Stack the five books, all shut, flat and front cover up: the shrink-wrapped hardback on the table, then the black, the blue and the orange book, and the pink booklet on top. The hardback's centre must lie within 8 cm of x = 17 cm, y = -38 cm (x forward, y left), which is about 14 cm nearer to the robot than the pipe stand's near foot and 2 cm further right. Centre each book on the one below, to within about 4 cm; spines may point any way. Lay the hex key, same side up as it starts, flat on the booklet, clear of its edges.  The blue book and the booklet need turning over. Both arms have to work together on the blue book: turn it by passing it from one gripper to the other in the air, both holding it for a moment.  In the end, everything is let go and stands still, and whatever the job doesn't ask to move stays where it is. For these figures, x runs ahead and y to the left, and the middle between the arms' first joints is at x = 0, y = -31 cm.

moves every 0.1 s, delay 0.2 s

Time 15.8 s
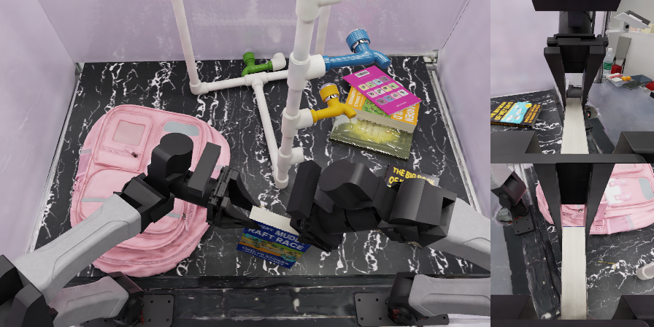C560 R522683318434571524534499594024 L505681325594511468468499405024

R501501500499501499477
R501501500
R501501499
R501501499
R501501500 L500500499499501500517
R502501500 L500501498499501500517
R501500500 L495501497499502501539
R500496500 L491504498498502502522
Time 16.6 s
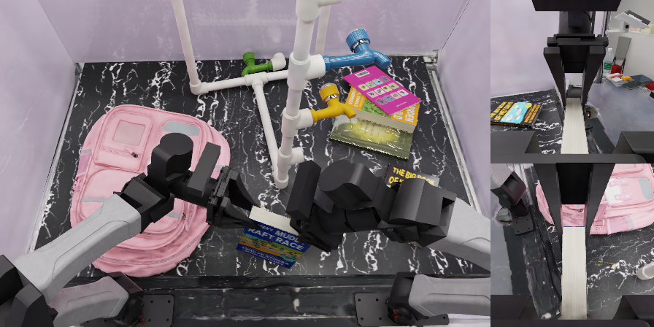C560 R523684317436573524535500594024 L505680324594511466466500406040

R496490501502500506490 L481505501497501503512
R494488502503500507490 L473505502497500503500
R495489502502500506490 L470500506498499502500
R496491501502500505490 L470497506498499502500
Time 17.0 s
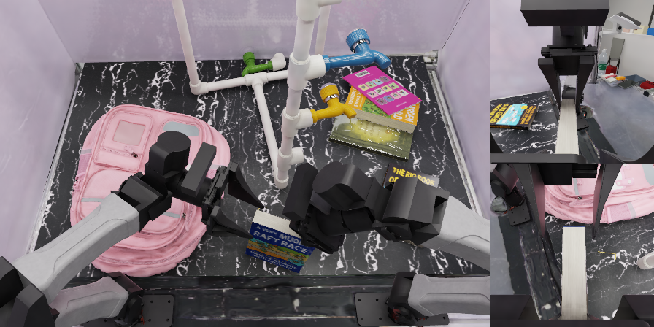C560 R525686317440576523536500593024 L501681325593510465464500407063

R508492508500506503490 L481497506498498502500
R521493515498513500490 L491502503497498503500
R543491523497524498490 L497509499495499504500
R561490525495532496490 L499509500495499504500
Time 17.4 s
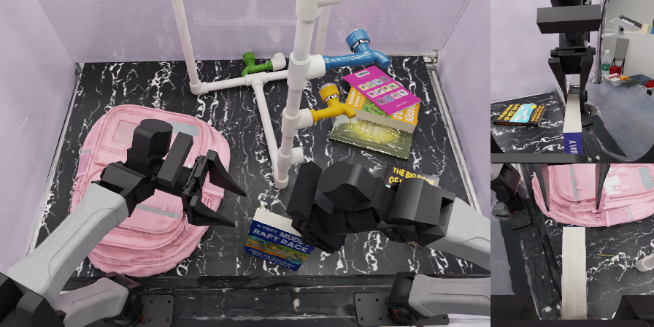C560 R526684319438574527540501592024 L495677329594509467466504406063

R571487517494537496490 L499507501496498504500
R573486510494538497490 L500506503497498503500
R570488500494537497490 L499507505498496502500
R566492493493537498490 L498509507498494500500
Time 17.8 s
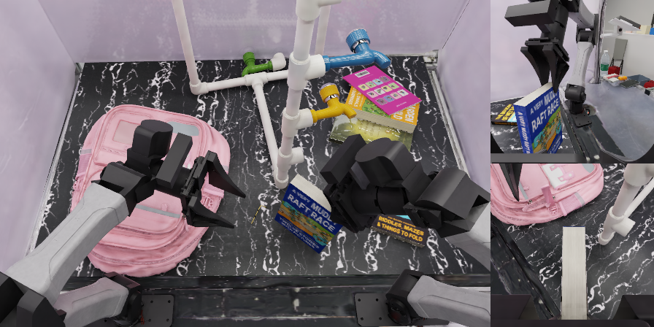C560 R546681328454575547573502569024 L494677328594509466466503406063

R561495490493537498490 L493516506498491499495
R556496489494537498490 L489521505497489497495
R552497492495536498490 L487522502497488496500
R549497494495536498490 L487522500498488496500
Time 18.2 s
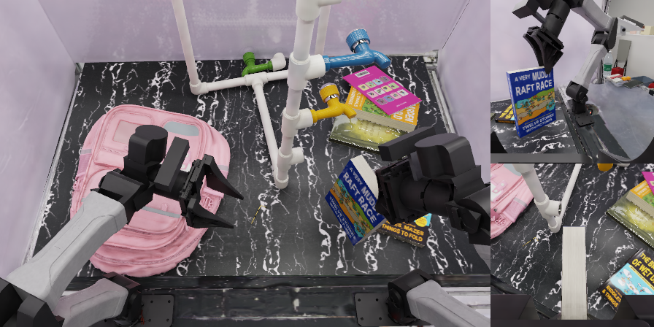C560 R566678328478577560595504531024 L492681329595506471471504404055

R550498497496536498490 L487521496498488495495
R549499499496535497490 L487521494498489495495
R552500498496535497490 L489523494496490497500
R553501497496534497490 L491521496495491498500
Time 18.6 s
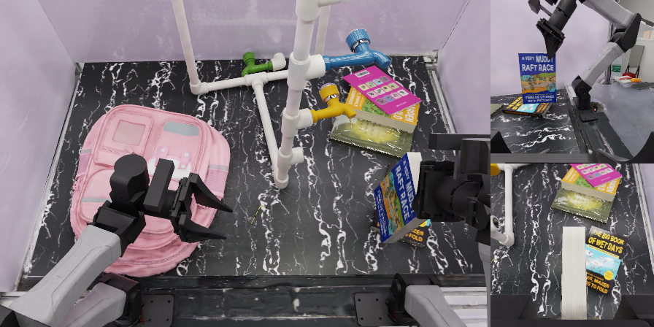C560 R583677328507578562599503485024 L487690325598501480480504402049

R556502492496535497490 L495512500496493499500
R557502489496534497490 L498507503496494500500
R558505483497534496490 L500502505496495500500
R558509478497534496490 L500503506496495501500
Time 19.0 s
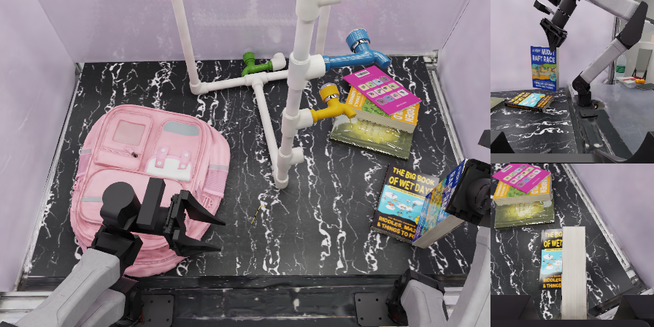C560 R600679325533580550583501445024 L485695323599499484484503401052

R538523481496523498490 L500505506496496501500
R518536487495511501490 L500506505495496501500
R504530495496501502490 L500506505495496501500
R500515499 L500505504496497501500
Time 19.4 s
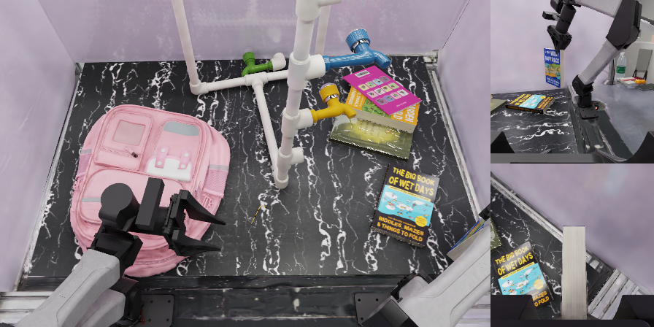C560 R614684318549581534561497421024 L485694323599499484484504401052

R502500502 L500503503498498501500
R503498503 L500502502
R502499502
hold
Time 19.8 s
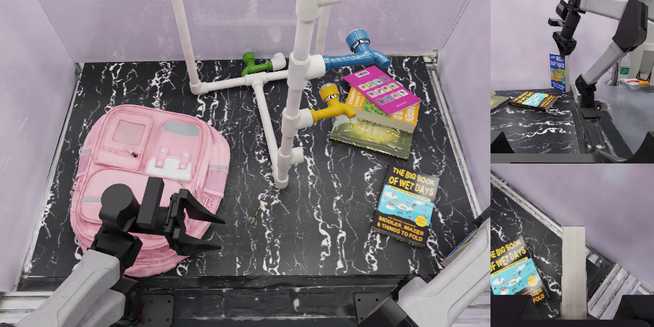C560 R613688318548582533561497421024 L485695324599499487487501401052

hold
hold
hold
hold
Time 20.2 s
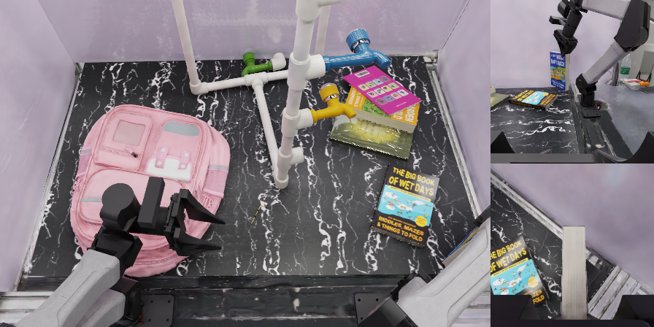C560 R613688318547581534562496421024 L485696324599499487487500401052

L500498500
L500497500
L500497500
L500497500
